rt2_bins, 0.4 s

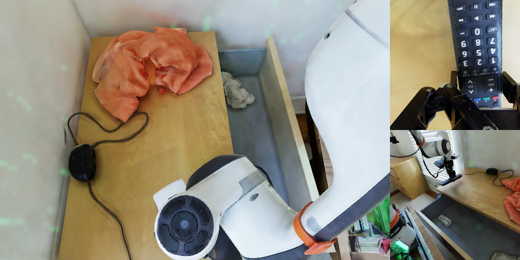R 491 233 40, -2 -7 -100, 18 98 -8, 53. Camera 483 290 695, 4 -45 -89, -100 -8 0

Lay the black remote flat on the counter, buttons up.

0 128 129 120 128 129 130 214
